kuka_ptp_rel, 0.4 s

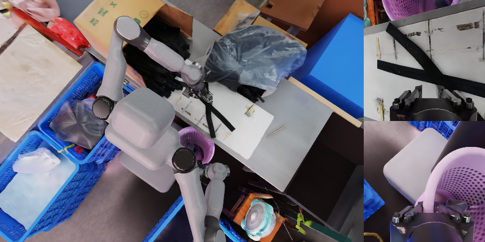R joints -155 41 69 135 -39 33 -50, 4 -269 -92, -14 37 -92, 76 63 14, 14. L joints 132 72 -91 -107 -2 -10 33, 365 -146 52, 2 -48 -88, 11 88 -47, 26. Camera -9 -201 1372, 14 10 -98, 56 -83 0

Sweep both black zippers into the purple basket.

R: PTP_REL {A1 -0.42, A2 0.24, A3 1.50, A4 -1.22, A5 0.59, A6 1.74, A7 0.38}
R: GRIP(0.0)
L: PTP_REL {A1 3.05, A2 5.06, A3 -1.55, A4 2.66, A5 4.46, A6 3.29, A7 -4.83}
L: GRIP(27.2)
